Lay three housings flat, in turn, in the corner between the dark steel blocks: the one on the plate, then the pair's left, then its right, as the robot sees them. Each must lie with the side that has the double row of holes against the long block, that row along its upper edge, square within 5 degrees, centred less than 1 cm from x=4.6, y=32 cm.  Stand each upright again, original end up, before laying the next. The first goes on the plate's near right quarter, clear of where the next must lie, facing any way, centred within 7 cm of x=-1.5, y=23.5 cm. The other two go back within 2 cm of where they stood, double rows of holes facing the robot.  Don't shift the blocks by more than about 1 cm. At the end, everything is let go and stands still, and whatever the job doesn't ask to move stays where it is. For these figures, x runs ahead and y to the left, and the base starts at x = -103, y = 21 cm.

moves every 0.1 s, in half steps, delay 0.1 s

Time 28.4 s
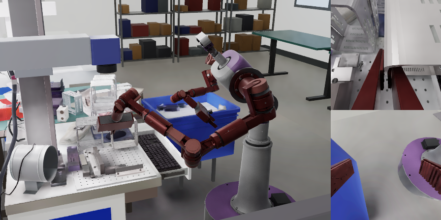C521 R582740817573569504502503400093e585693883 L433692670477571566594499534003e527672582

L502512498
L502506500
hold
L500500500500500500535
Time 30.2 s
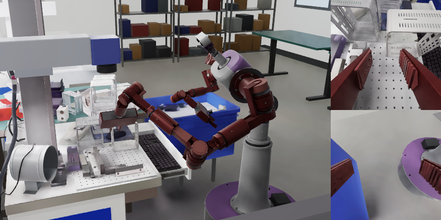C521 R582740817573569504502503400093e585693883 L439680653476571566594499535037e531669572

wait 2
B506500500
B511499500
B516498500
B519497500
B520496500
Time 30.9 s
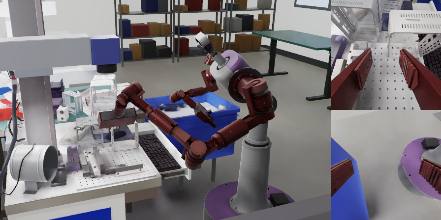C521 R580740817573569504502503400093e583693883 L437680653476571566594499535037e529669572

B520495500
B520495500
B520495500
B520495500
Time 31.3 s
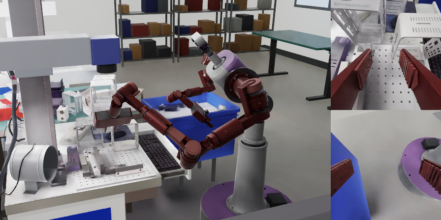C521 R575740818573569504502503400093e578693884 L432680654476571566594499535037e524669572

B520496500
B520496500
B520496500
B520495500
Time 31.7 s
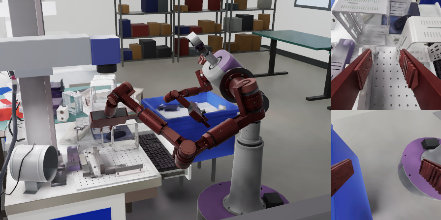C521 R570740818573569504502503400093e573693884 L427680654476571566594499535037e519669573

B520495500
B520495500
B520495500
B520495500
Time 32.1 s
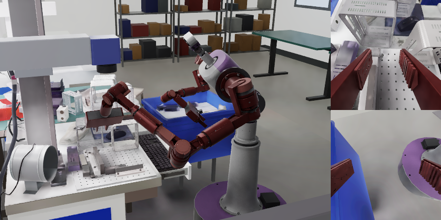C521 R565740819573569504502503400093e568693885 L422680655476571566594499535037e514669574

B520496500
B520496500
B520496500
B520495500
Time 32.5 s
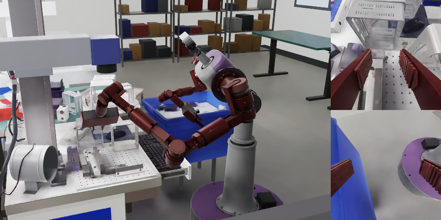C521 R560740820573569504502503400093e563693886 L417680656476571566594499535037e509669574

B520495500
B520495500
B520495500
B520496500
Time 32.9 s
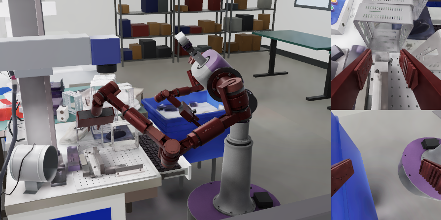C521 R555740820573569504502503400093e558693886 L412680656476571566594499535037e504669575

B520496500
B520496500
B520495500
B520495500
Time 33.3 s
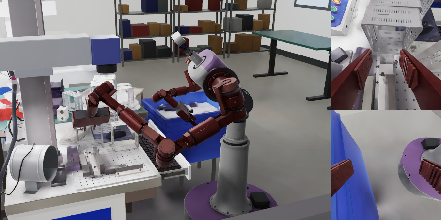C521 R550740821573569504502503400093e553693887 L407680657476571566594499535037e499669575

B520495500
B520495500
B520495500
B520495500
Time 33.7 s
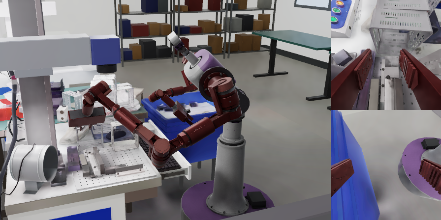C521 R545740822573569504502503400093e548693887 L402680658476571566594499535037e494669576

B520496500
B520496500
B520496500
B515497500
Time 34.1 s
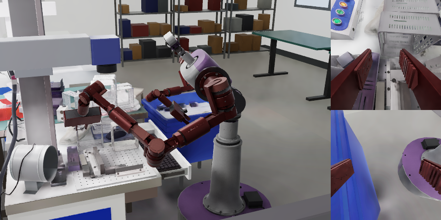C521 R540740822573569504502503400093e544693888 L397680658476571566594499535037e490669577

B510497500
B506498500
hold
hold
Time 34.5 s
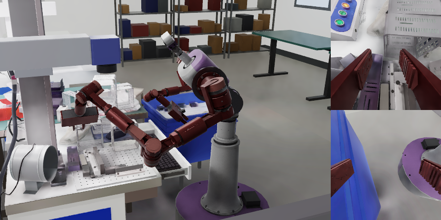C521 R538740822573569504502503400093e541693888 L395680659476571566594499535037e487669578

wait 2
L494520520500504500500
L488538541500510500500
L486548549500510500500
L484550549502508500500
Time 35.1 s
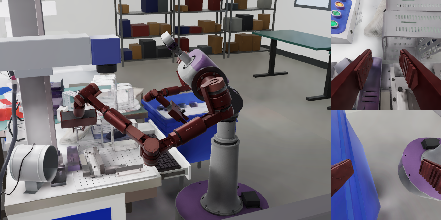C521 R538740822573569504502503400093e541693888 L393686665479571567595499530037e485670582

L488546545
L491542539
L491532529
L494526526
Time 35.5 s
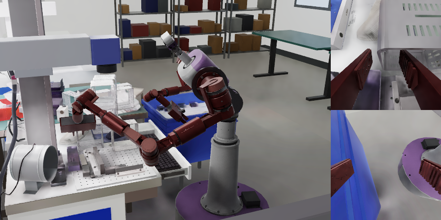C521 R538740822573569504502503400093e541693888 L391695673481571568596499528037e484673587

L497514514500500500463
L500504504500500500463
L500500500500500500485
hold
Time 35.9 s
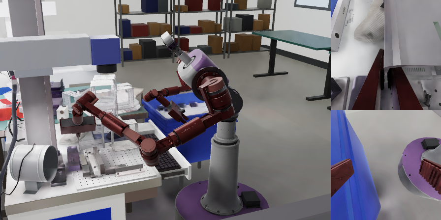C521 R538740822573569504502503400093e541693888 L390697675481571568596499528003e483674588

hold
hold
L500482498
L502466496
L503456494
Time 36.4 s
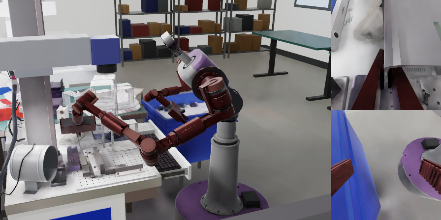C521 R538740822573569504502503400093e541693888 L391694675481571568596499528003e483673588

L501448492
L501470494
L500490498
hold
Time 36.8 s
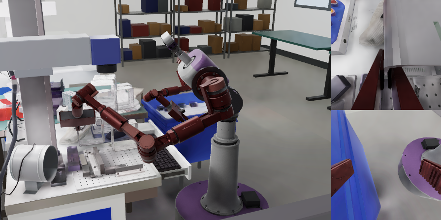C521 R538740822573569504502503400093e541693888 L391688674481571568596499528003e482670588

hold
hold
hold
hold
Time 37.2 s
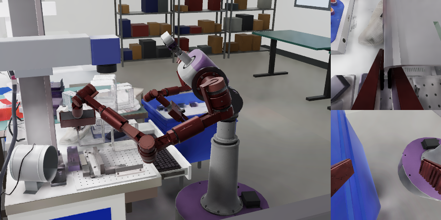C521 R538740822573569504502503400093e541693888 L391688674481571568596499528003e482669586

L512478479
L524454456
L528442432
L531442416500498498498
L528444408503488490498
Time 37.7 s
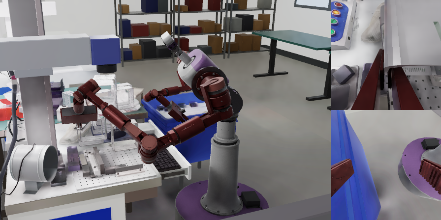C521 R538740823573569504502503400093e541693888 L397677661482571568596498528003e485667579

L524446406506480482498
L525454416511464467498
L530462428516450453498
L543482445519442445498
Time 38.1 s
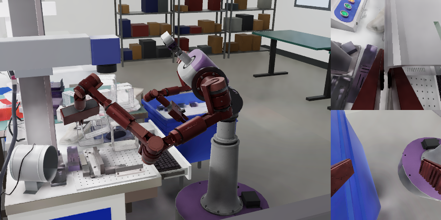C521 R538740823573569504502503400093e541693888 L403668644481570569581472551003e491664569

L552498460519436439498
L560512473519436437498
L566518479519436439498
L570522484519436439498
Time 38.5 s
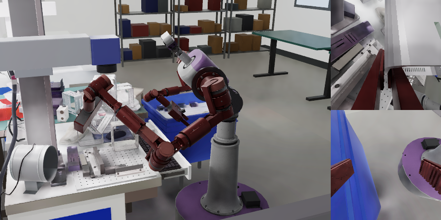C521 R538740823573569504502503400093e541693888 L415668638479569569526436572003e502666560

L573526486519436439498
L573528490519438439498
L571530492519438439498
L573530496519436439498
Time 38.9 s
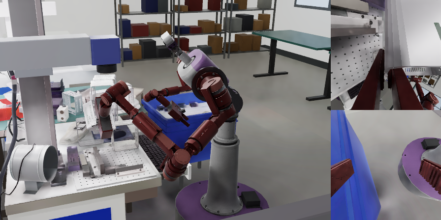C521 R538740823573569504502503400093e541693888 L431673636478569569459429557003e517669552

L572534498519436439498
L574536504519436439498
L574538508519438439498
L571544518519438439498
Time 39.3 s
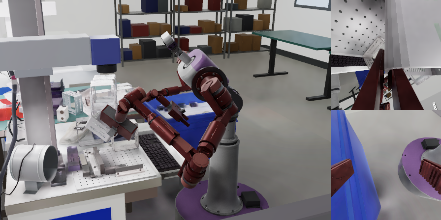C521 R538740823573569504502503400093e541693889 L447680637476569568412456514003e532669545

L568552528519438439498
L554566529516448449498
L538576527512456459498
L517574513506472474498
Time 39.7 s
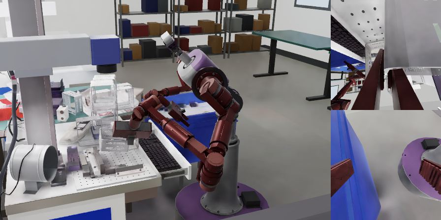C521 R538740823573569504502503400093e541693889 L458693644476570567405495470003e544668542

L502566502503488488498
L498536498502494494498e510516505
L500510500e504512504
hold
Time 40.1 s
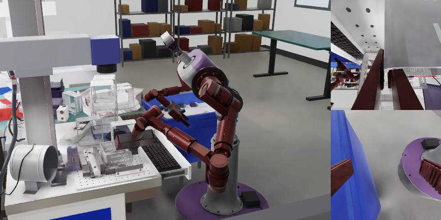C521 R538740823573569504502503400093e541693889 L458702644476571566406501465003e548670542

hold
hold
L497506492
L493512485498502500498
L491516485
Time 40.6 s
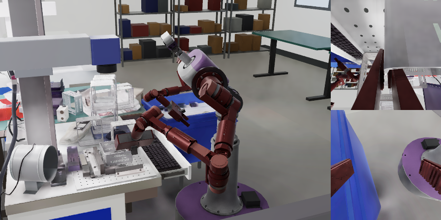C521 R538740823573569504502503400093e541693889 L457703642476571566406501465003e548670542

L491516485
L495514490
L498512496
L498508498
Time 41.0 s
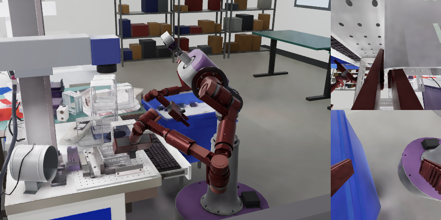C521 R538740823573569504502503400093e541693889 L456706640476571566406501465003e548670542

hold
L500500500500502500535
L500500500500502500535
L500500500500500500518
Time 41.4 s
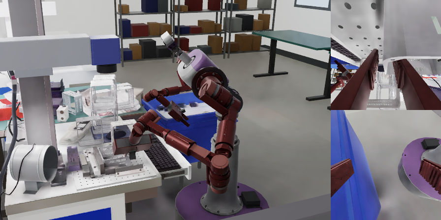C521 R538740823573569504502503400093e541693889 L456706640477571566406501466037e549670542

hold
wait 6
L506482482
L511466467
L514452455
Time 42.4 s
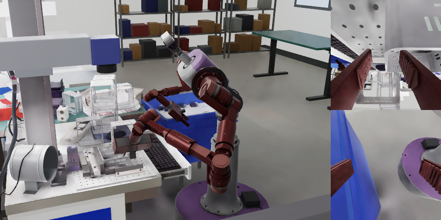C521 R538740823573569504502503400093e541693888 L457702637477571567406501466037e550669541

L516448453
L480448480
L445452509
L416462543502504502500
